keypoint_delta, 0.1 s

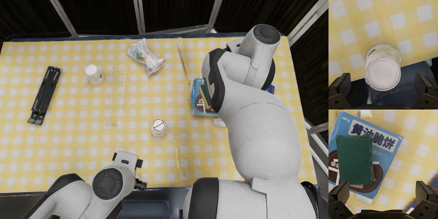R 256 842 353, 0 100 0, 94 0 33, 85. L -130 898 1, 0 100 2, 97 1 -26, 80. Camera 1012, 0 96 29, 100 0 0

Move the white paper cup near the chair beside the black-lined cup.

R500500500496500499504500502 L501544503503499491494500493
